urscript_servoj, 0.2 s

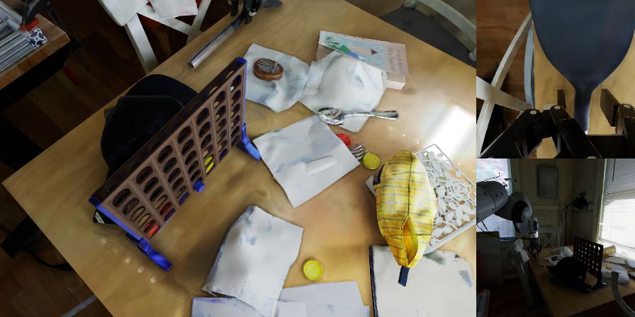R joints 44 64 20 -61 -25 113 158, 433 600 28, 0 -14 -99, 100 -1 0, 42. Camera 838 71 548, -28 36 -89, 78 62 1
servoj([0.7652, 1.1224, 0.3423, -1.0598, -0.4410, 1.9806, 2.7528])
rq_move(133)

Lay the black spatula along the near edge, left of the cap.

servoj([0.7609, 1.1022, 0.3466, -1.0723, -0.4395, 1.9717, 2.7530])
rq_move(132)
